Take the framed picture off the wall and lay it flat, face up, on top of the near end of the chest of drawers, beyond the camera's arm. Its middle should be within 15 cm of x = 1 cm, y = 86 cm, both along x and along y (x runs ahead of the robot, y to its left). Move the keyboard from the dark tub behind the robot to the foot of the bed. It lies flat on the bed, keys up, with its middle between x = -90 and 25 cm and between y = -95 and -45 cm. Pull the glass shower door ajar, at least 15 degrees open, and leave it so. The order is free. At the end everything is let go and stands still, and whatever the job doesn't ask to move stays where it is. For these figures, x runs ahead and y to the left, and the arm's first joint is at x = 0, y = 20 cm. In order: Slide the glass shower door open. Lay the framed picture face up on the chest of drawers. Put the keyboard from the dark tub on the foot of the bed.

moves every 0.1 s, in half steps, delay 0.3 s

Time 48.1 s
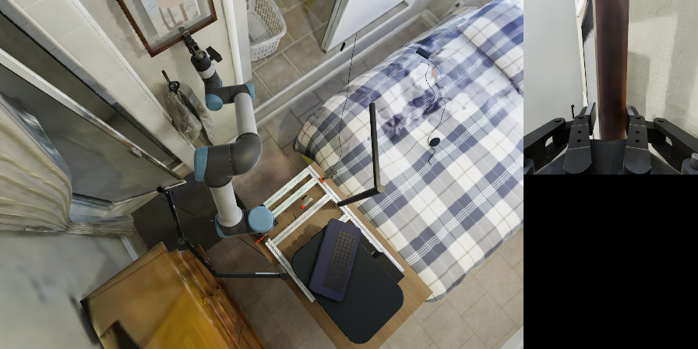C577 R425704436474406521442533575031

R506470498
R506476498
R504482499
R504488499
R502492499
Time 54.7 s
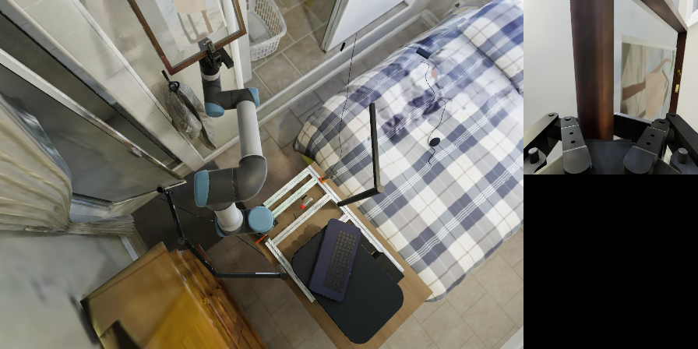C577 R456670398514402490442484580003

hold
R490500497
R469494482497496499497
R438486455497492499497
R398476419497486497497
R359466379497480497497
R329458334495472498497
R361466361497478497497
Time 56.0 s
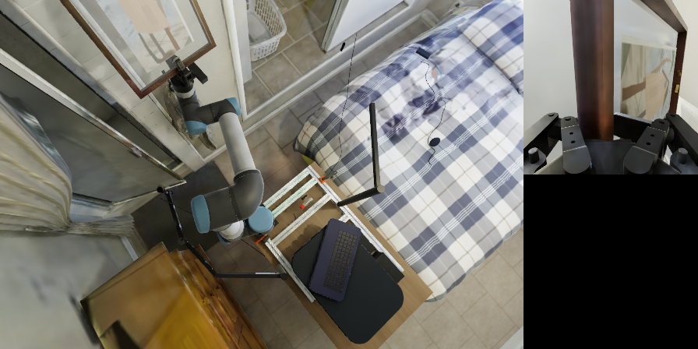C577 R429663373514401495431486571003

R404474280496470495497
R413474236495464493497
R443482301498474494497
R454482254498466494497
R477484211497460493497
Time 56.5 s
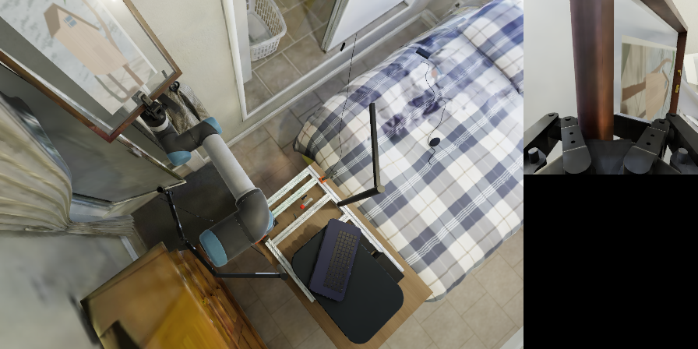C577 R410657335512401499419490557003

R486490259498468494497
R512494225499462492497
R517498299500472494497
R543502267500466494497
R574508242500460494497
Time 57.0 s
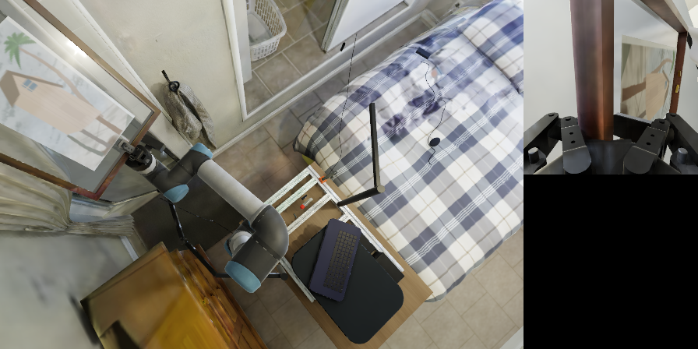C577 R406655300509400502410492544003

R567510290500466494497
R598516276502462493497
R625524278502458493497
R605520327502468495497
R628528326502464495497
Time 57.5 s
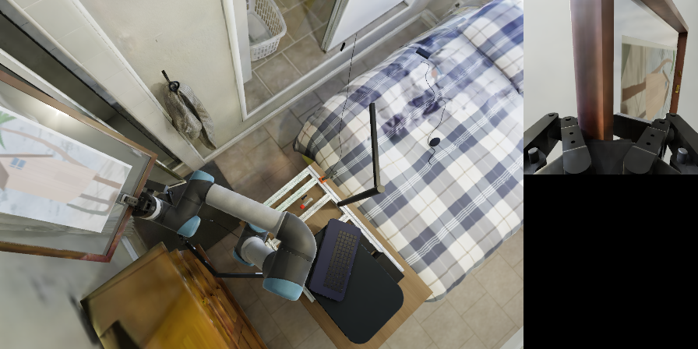C577 R414655266506400503404495527003

R646534339504462494497
R665540344504460494497
R676544357504458494497
R674546379504460494497
R663546405505464496497
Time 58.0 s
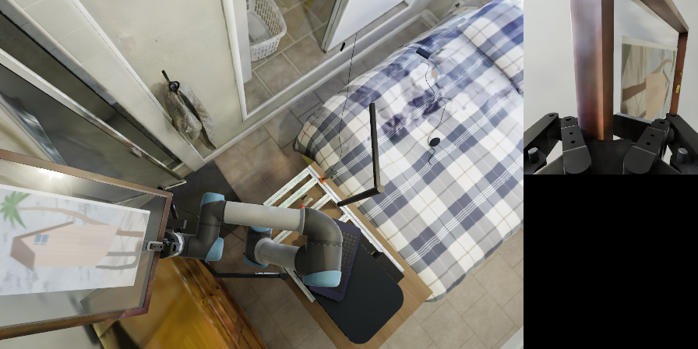C577 R434659238503400502400497508003

R640542429505470496497
R614536450503476497497
R581528466503482497497
R550520479501488497497
R527514487501494497497
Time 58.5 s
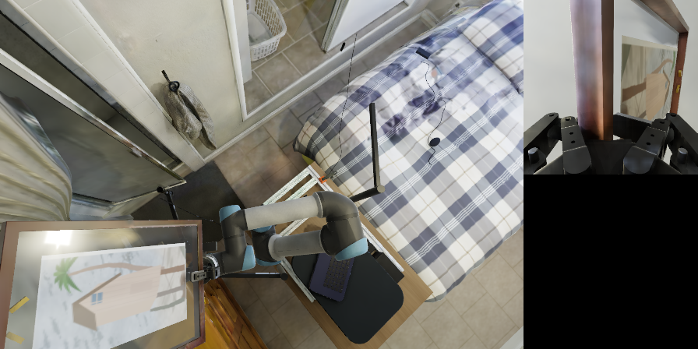C577 R458665222501400501401499489003

R512508493
R502506495
R499504496
R497504497
R497504497
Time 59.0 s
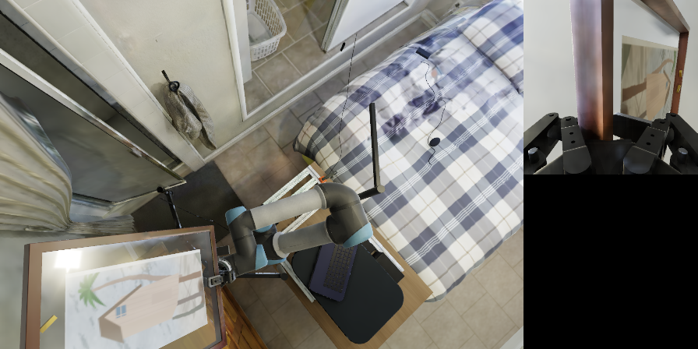C577 R465667220500400500401500484003

R497502499
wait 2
R493500498499498498497
R474502495499496492497
R448506488500492483497
R415510479499486470497
R380520467498482456497
R350534455499478442497
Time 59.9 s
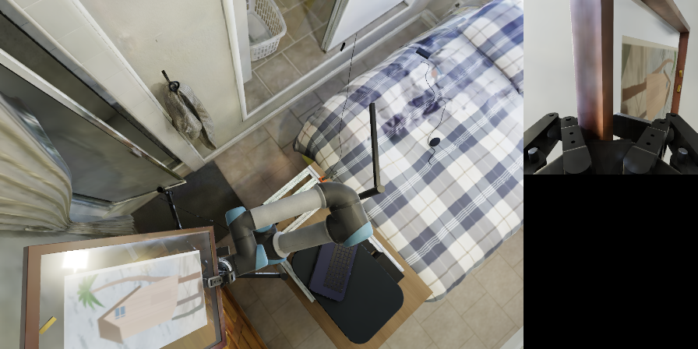C577 R463668219497400500401502483003

R324552439499474430497
R308576424501472420497
R299602408502472411497
R302630392504474404497
R313658381508478398497
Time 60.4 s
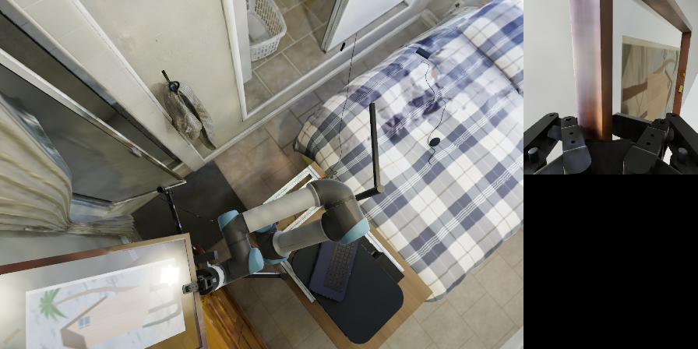C577 R442673213470405498408530473003

R363628407507484422497
R381646402510488421497
R397662400515490421497
R409686392521492415497
R425706389526494411497
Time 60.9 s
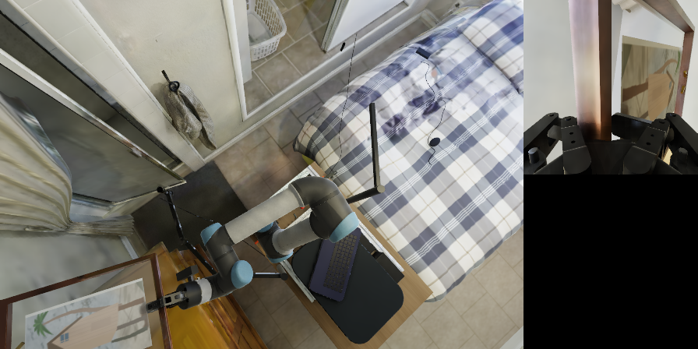C577 R413696196427433489440572465003

R448714393530498411497
R472712406535502414497
R492700419538504421497
R511682434539506429497
R523658448539506440497
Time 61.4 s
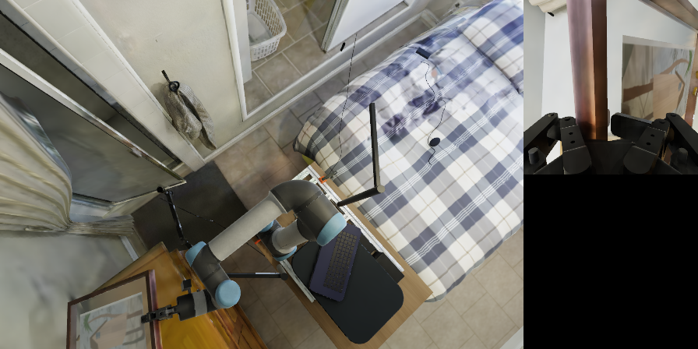C577 R402728179405475480480595476003

R530634461536506450497
R530608471534506459497
R527580481528506468497
R521554488520504479497
R512530493512504487497
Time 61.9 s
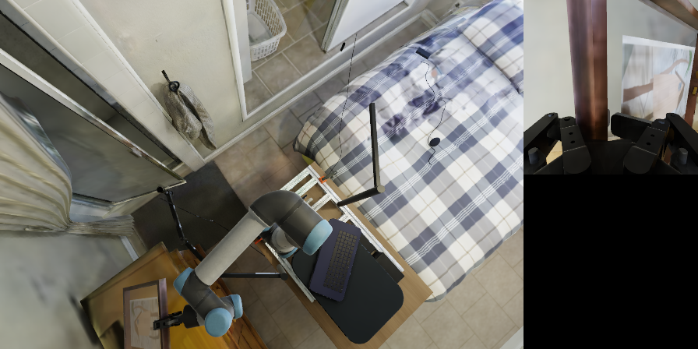C577 R404751172402508481510599495003

R507514495506502493497
R501502497
hold
R497494499
R497494499
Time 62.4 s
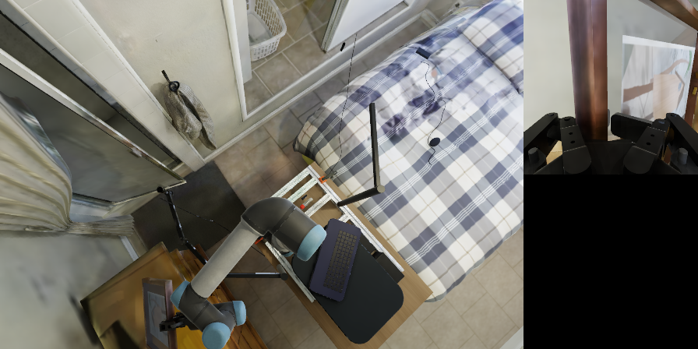C577 R407758171403519484519598504003

R497494499
R500494500
hold
hold
hold
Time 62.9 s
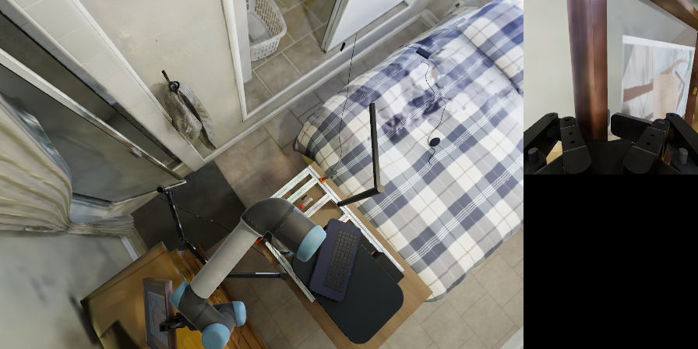C577 R407758170403520484519598503003

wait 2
R490506495
R481512490
R472518487
R466522483
R461524483
R459526482
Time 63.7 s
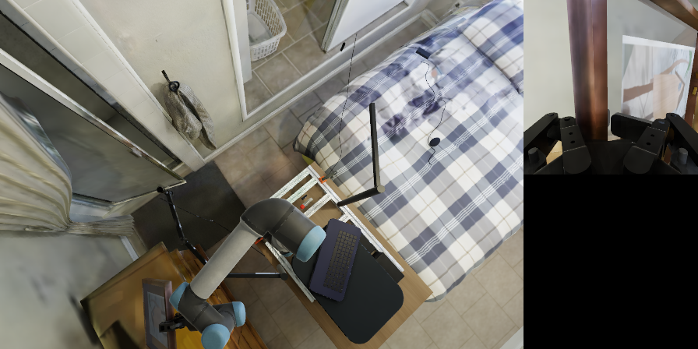C577 R406758170403519484519598503003

R458526480
R459526482
R459526482
R459526482
R459526482
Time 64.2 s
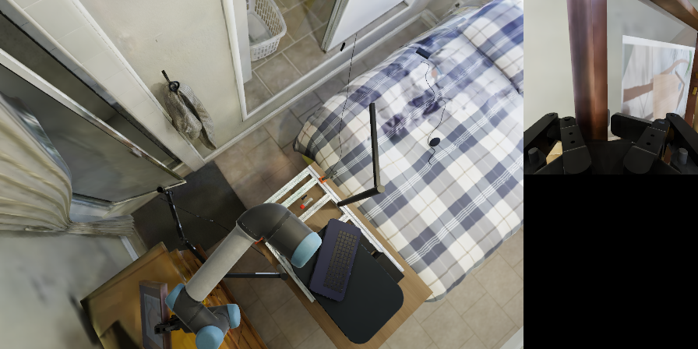C577 R400762167403519484519598503003

R458526480
R456526481
R456526481
R456526481
R459526482
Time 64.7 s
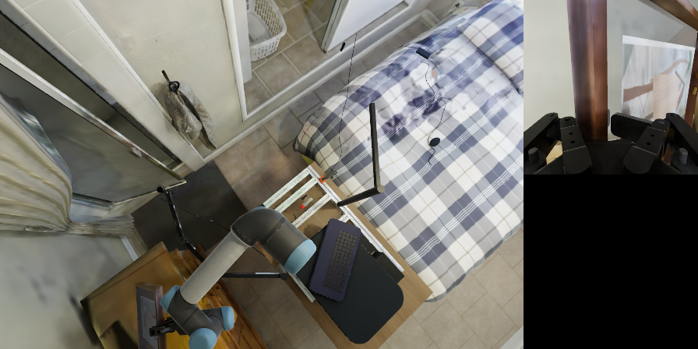C577 R395765164403519484519598503003

R459526482
R459526482
R459526482
R457526482
R457526482
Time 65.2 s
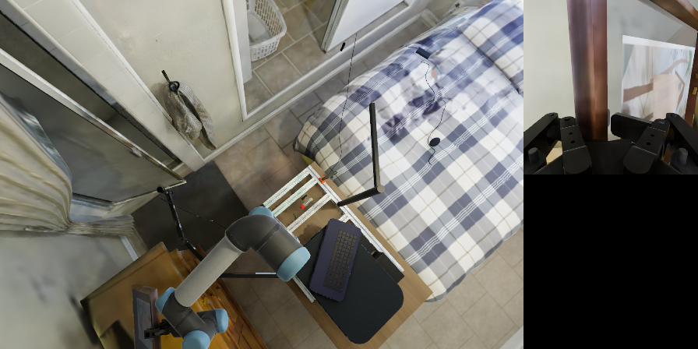C577 R389769161403519484519598503003

R457526482
R457526482
R459524482
R475530486
R489534489
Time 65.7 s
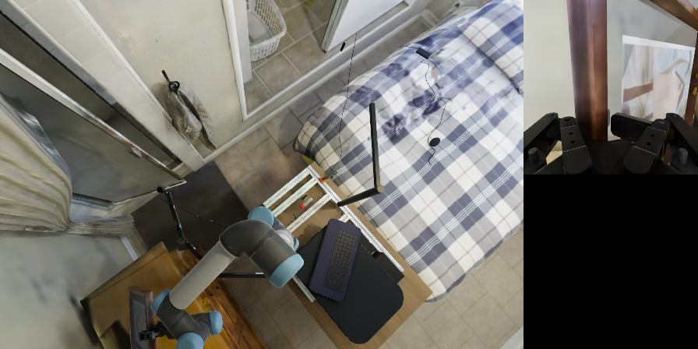C577 R383773158403519484519598503003

R503540492
R512544493
R518546495
R525544497
R530542499
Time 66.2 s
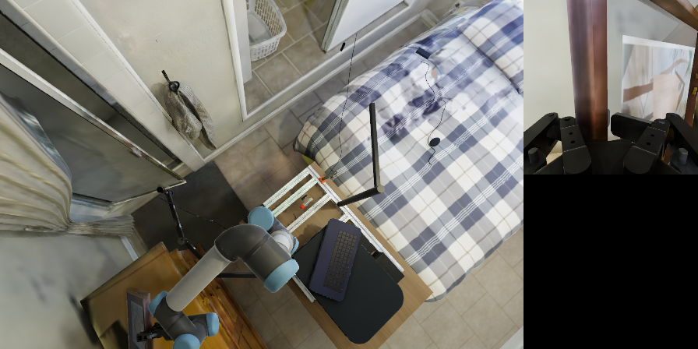C577 R381777156403519484519598503003

R535540502
R537538503
R540538504
R541538506
R543540505
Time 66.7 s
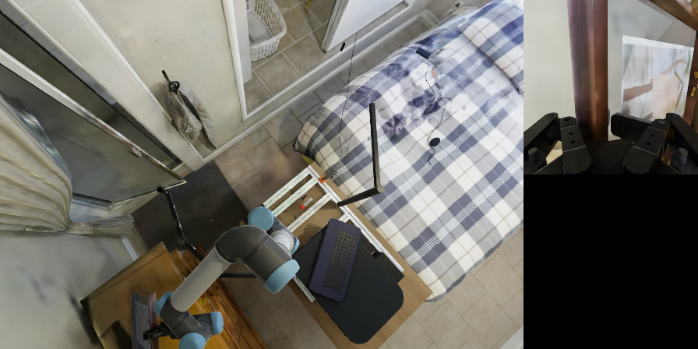C577 R385782156403519484518598503003

R541538506
R539538506
R539540506
R539542506
R539542506
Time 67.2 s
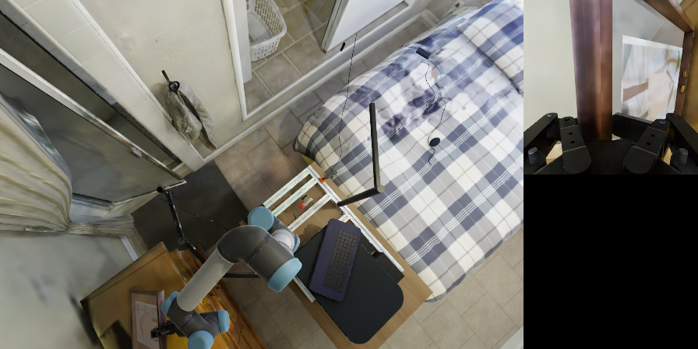C577 R390786156403518484518598502003

R537544507
R537544507
R536546505
R534544506
R534546506
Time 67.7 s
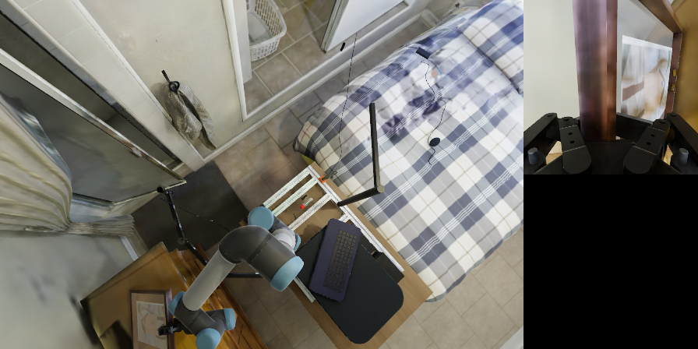C577 R396791157403518484518598502004

R534548504
R534550504
R534552504
R534552506
R534552506
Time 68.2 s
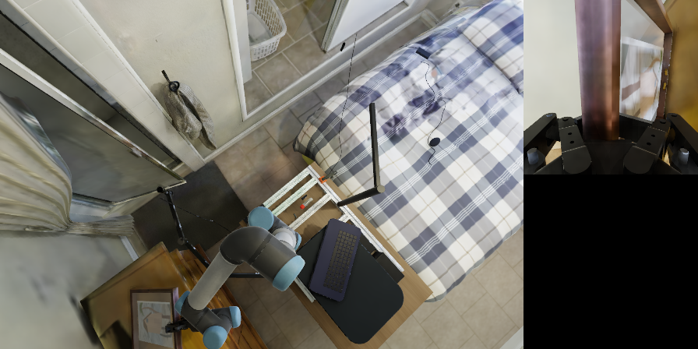C577 R401796157403518484518598502005

R534554506
R532550505
R530550506
R530552506
R530554506
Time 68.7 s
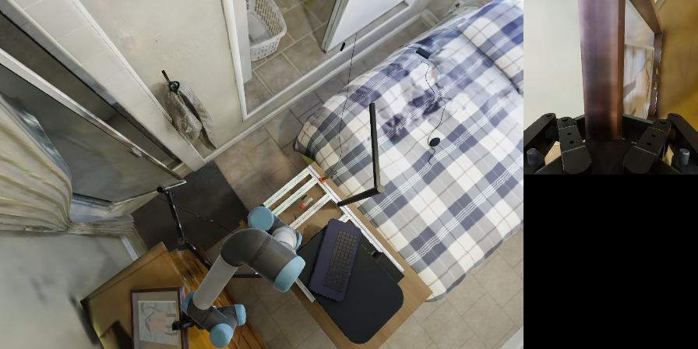C577 R405802157403518484518598502006

R530554506
R528556506
R528556506
R528556506
R526552505
